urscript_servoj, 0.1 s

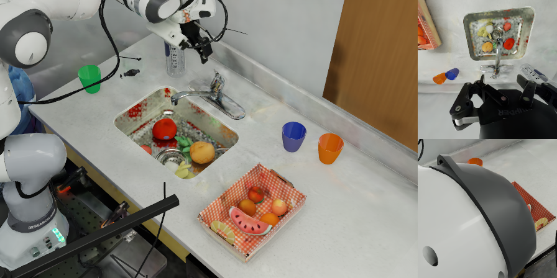R joints 50 6 -54 -115 4 128 -1, 612 -27 273, 16 -4 -99, 7 100 -3, 88. Camera -265 -872 1288, 49 44 -75, 67 -74 0
servoj([0.8791, 0.1008, -0.9368, -2.0005, 0.0672, 2.2370, -0.0156])
rq_move(0)

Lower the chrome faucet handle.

servoj([0.9028, 0.0550, -0.9239, -2.0620, 0.0514, 2.2831, 0.0002])
